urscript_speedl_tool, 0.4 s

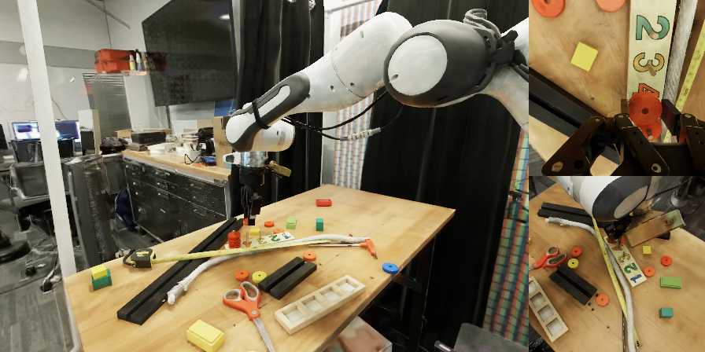R -59 321 759, -10 99 -5, 35 -1 -94, 36. Camera 406, -1 24 97, 100 4 0

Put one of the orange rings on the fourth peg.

speedl(in_tool([-0.021, 0.011, 0.019, -0.01, -0.01, -0.01]), a=5)
rq_move(205)
